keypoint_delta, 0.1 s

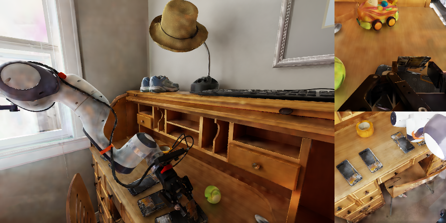R 73 415 399, 58 44 -69, -76 0 -64, 45. Camera 638, 0 19 98, 100 0 0

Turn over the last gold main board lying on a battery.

R500500500474500478526500522
